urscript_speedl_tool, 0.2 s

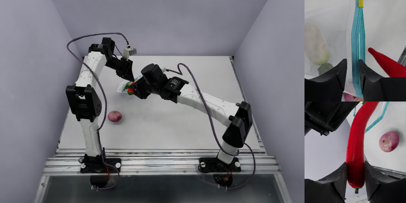R -93 605 424, -56 61 55, 44 79 -43, 30. L -112 671 539, 73 68 12, 53 -44 -73, 22. Camera 856, 0 86 50, 100 0 0

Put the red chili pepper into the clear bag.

speedl(in_tool([0.034, 0.036, 0.065, 0.00, 0.00, 0.00]), a=5) # right
rq_move(186) # right
speedl(in_tool([0.000, 0.000, 0.000, 0.00, 0.00, 0.00]), a=5) # left
rq_move(207) # left
